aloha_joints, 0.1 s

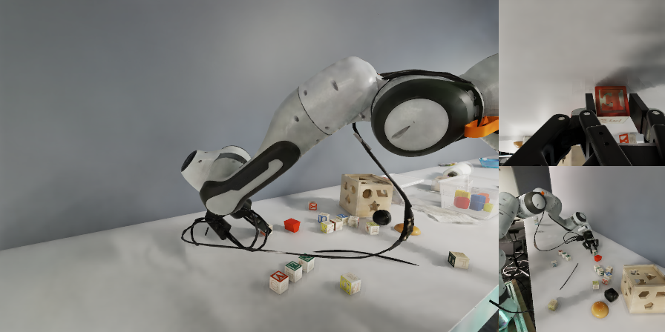R joints 32 50 -20 -75 -24 99 129, 656 54 21, -15 -69 -71, 98 -22 1, 38. Camera 142 590 372, 73 -66 -19, -67 -74 1
[0.563, 0.870, -0.349, -1.313, -0.427, 1.736, 2.253, 0.44]

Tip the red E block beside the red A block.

[0.562, 0.863, -0.347, -1.320, -0.424, 1.734, 2.248, 0.00]
